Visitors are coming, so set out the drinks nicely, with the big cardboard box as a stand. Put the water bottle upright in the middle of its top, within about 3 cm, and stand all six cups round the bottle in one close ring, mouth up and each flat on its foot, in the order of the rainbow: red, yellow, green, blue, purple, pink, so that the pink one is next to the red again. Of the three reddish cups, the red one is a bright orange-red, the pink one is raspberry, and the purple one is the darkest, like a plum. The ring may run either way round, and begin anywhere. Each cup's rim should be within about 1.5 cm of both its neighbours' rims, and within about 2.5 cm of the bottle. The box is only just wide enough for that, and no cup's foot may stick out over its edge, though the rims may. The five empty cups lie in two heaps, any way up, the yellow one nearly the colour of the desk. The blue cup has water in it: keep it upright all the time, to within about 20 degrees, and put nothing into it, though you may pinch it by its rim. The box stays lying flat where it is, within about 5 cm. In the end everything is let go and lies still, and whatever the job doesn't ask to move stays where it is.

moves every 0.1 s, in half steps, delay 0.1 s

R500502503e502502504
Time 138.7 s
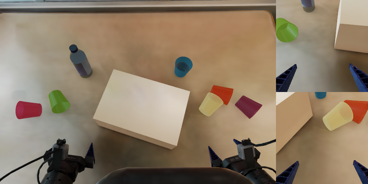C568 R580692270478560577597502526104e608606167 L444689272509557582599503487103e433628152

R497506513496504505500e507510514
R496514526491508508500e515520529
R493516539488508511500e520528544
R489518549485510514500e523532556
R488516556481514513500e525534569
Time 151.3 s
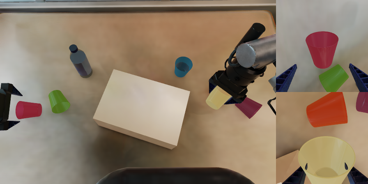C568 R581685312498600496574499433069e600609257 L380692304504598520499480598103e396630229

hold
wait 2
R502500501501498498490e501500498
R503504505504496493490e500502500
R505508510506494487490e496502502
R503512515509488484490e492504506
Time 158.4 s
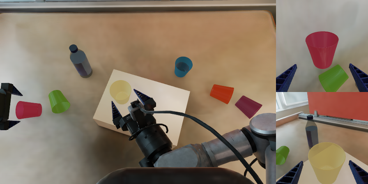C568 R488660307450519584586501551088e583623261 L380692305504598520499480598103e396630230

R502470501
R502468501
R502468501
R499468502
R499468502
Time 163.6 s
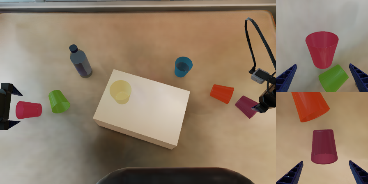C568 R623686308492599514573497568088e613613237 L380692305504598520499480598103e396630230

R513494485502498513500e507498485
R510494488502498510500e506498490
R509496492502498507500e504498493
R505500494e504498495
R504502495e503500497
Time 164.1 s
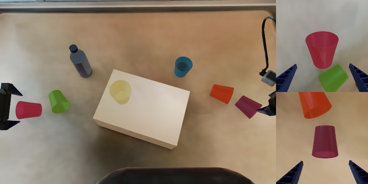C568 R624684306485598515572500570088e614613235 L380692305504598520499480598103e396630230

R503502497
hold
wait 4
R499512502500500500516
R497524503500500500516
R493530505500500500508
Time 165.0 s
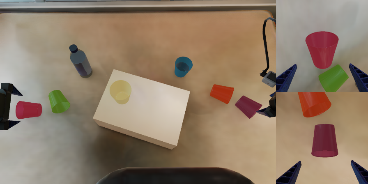C568 R625688306485598515572500569103e614614236 L380692305504598520499480598103e396630230

R493528505
R493528505
R495530503
R495530506
R495528506500502500500e496498510
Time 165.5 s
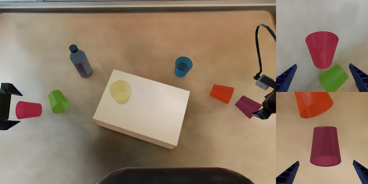C568 R623695308485598516572500569103e612616237 L380692305504598520499480598103e396630230

R495518503e500492506
R502518501498500499486
R498524506500500500486
R492528506500500500493
R493528505
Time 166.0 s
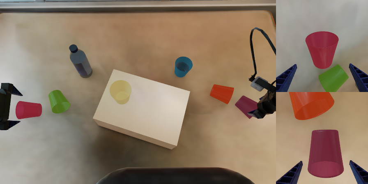C568 R623701308486598515572500569090e610617239 L380692305504598520499480598103e396630230

R495528506
R495528506
R493528505
R493526505
R495518503e495494512
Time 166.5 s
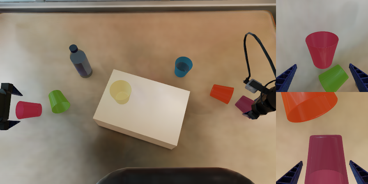C568 R622708309486598515572500569090e608619241 L380692305504598520499480598103e396630230

R497508503500500500460e501490508
R506500500498500499460
R500498503500500500460
R500498503500500500460
R499500502500500500460
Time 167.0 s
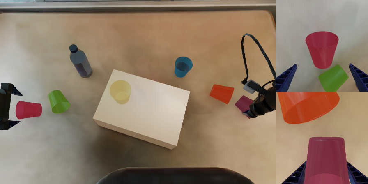C568 R622709309486598515572500569071e608618242 L380692305504598520499480598103e396630230

R499500502500500500460
R499488502
R499476502
R503470500
R501470498
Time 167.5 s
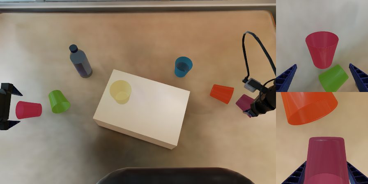C568 R621704310486598515572500569071e609617241 L380692305504598520499480598103e396630230

R501470498
R500472500
R501472498
R501478498
R503488500
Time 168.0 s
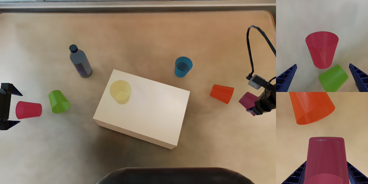C568 R621698310486598515572500569071e611615240 L380692305504598520499480598103e396630230

hold
hold
hold
R499494502502504501490e501498498
R491480508500510506490e506490500
R481464513501516511490e509482502
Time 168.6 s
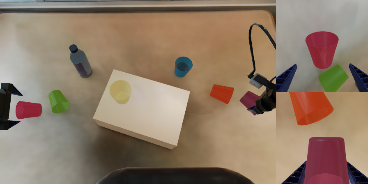C568 R620696310484597516575501566071e612613239 L380692305504598520499480598103e396630230

R472444520503522515490e511474499
R462428520501528517490e517466496
R453416518499532520490e518460494
R446410511498532524490e518456494
R442406503493532526490e518454492
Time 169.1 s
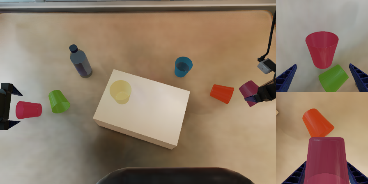C568 R609676314471593522589518543071e616604239 L380692305504598520499480598103e396630230

R441406494489532525490e517452493
R438408489488532524490e513452491
R440412480483528522490e512454489
R446420474482524521490e509458492
R454432474483520517490e508462491
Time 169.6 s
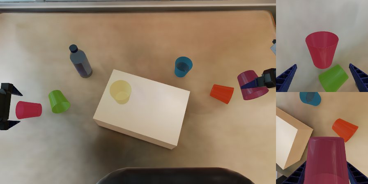C568 R592651309455587519589544509071e619592236 L380692305504598520499480598103e396630230

R461446474484516513490e506470490
R470460479489512509490e505478491
R483476486493506505490e504486493
R497492495e501494498
hold
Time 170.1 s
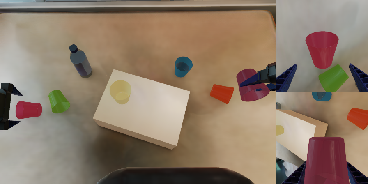C568 R587644306451586516587550499071e620587235 L380692305504598520499480598103e396630230

hold
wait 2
R496502499499502502490e501502498
R486510501496506505490e499510502
R472520502491512511490e498522506
R457528500484516515490e494534510
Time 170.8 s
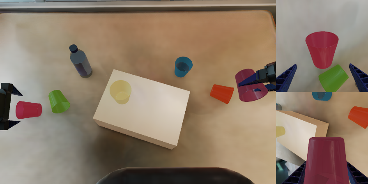C568 R583646306448584515584554490071e619591236 L380692305504598520499480598103e396630230

R446532498480522520490e492542512
R436538498475526523490e488550511
R427540495469528526490e484556513
R420540494465532528490e481562513
R416538493461534530490e478566507
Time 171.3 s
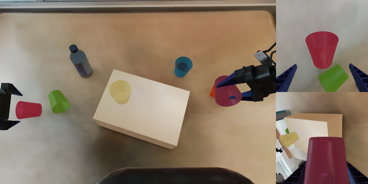C568 R564656305433574509562562453071e615604239 L380692305504598520499480598103e396630230

R411536489457532531490e474568506
R410530488453532530490e470568504
R413526488451532529490e467568498
R415522488451530529490e466566494
R421518487451528529490e465562491
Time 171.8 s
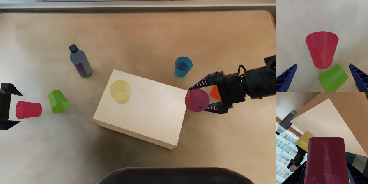C568 R541662301417555501527544414071e608620239 L380692305504598520499480598103e396630230

R425512488452526528490e464556490
R431508488455522525490e465552488
R440504490458520522490e467544490
R450502494463516518490e469538489
R460502494470512516490e475530492
